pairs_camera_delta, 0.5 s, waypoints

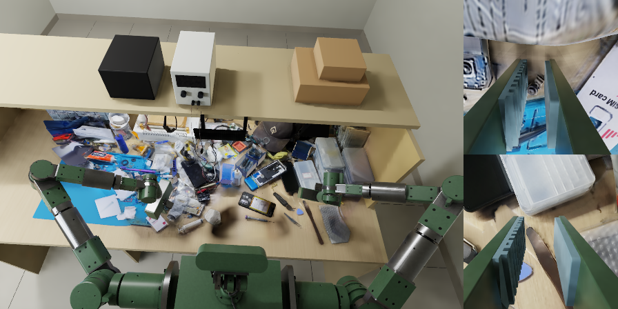R 356 182 1212, 7 12 99, 98 20 -9, 21. L -304 251 1248, -1 57 82, -31 78 -54, 13. Camera 1195, 3 -56 -83

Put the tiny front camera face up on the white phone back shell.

R: position x=+0 y=+0 z=+0 grip=-1 | L: position x=+5 y=-1 z=+1 rotation rx=+0.6 ry=-8.6 rz=-12.6 grip=-13
